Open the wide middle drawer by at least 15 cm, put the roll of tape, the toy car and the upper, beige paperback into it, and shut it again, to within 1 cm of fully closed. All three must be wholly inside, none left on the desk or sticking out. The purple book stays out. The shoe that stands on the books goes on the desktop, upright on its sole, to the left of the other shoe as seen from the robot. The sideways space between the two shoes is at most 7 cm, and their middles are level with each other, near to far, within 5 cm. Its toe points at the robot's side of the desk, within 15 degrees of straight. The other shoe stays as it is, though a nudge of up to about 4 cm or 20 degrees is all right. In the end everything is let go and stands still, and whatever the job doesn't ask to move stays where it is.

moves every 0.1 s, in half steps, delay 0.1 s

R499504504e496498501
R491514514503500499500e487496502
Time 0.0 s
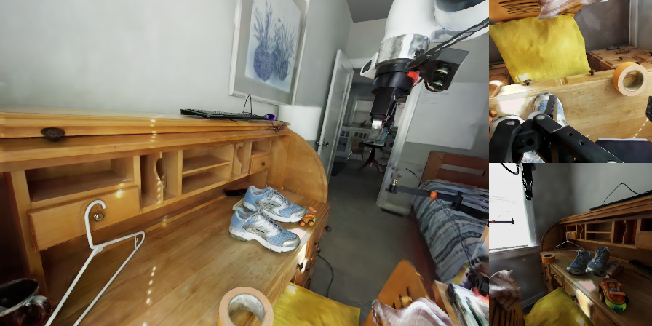C514 R578511361489598486433482428088e668441284

R484530528506500500500e469490504
R475552549511500499500e449484506
R469574567513498498500e428478512
R467596584516496497500e411476520
R468616595516494497500e396474532
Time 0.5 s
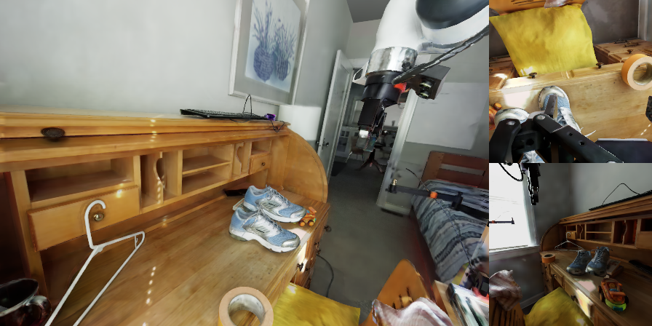C514 R574518367489599492432486428088e663439285

R472636602517492499500e389478547
R477650604515492501500e386482563
R486664603515490501500e387488578
R496670598514490503500e394496595
R506676589513488505500e404504609
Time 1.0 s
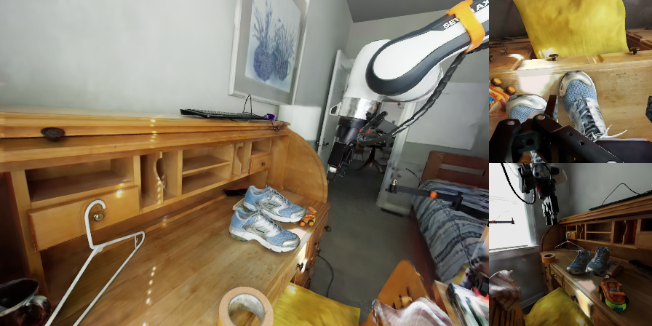C514 R570544385491600503435496424088e645436294

R514676577511488506500e418512618
R519670561509488510500e433520627
R521660549511490512500e449528631
R521648537510490514500e466534630
R523632525512492515500e483538625
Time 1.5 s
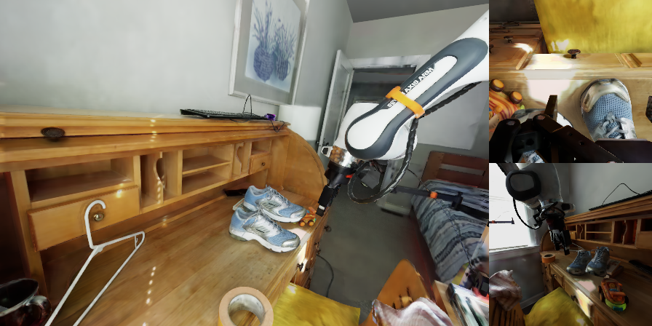C514 R574575397487599510439500420088e631438315

R520614515511494517500e499542620
R518596510511496517500e514542613
R513578505511496517500e521542600
R509560503512498515500e525540587
R506544502510498514500e525534570
